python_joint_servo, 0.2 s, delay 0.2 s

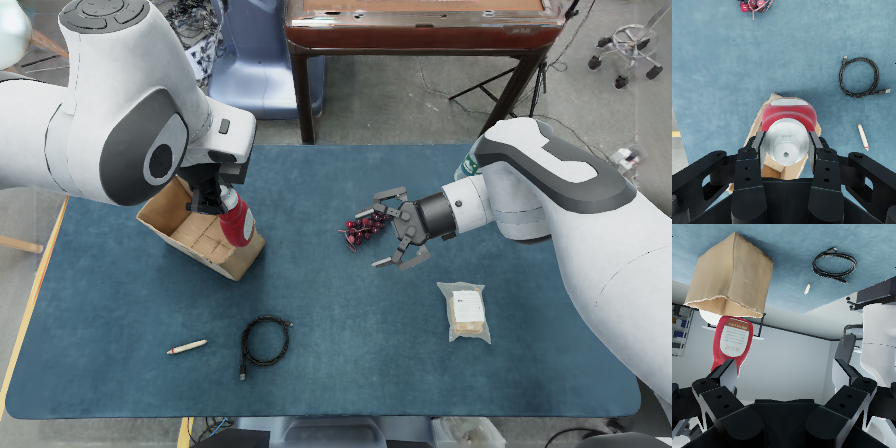R joints -10 18 6 -119 60 90 -16, 484 -61 261, -30 90 -32, -91 -37 -19, 85. L joints -35 -8 27 -119 4 112 38, 515 188 352, 0 0 -100, -100 5 0, 36. Camera 252 -17 883, 39 2 -92, 6 -100 0
right.servo_j([-0.168, 0.310, 0.100, -2.069, 1.046, 1.572, -0.281])
right.gripper.move(0.085)
left.servo_j([-0.615, -0.134, 0.473, -2.075, 0.067, 1.955, 0.662])
left.gripper.move(0.036)

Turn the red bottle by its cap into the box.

right.servo_j([-0.161, 0.234, 0.069, -2.084, 0.636, 1.691, -0.599])
left.servo_j([-0.557, -0.059, 0.552, -1.991, 0.065, 1.953, 0.967])
left.gripper.move(0.000)
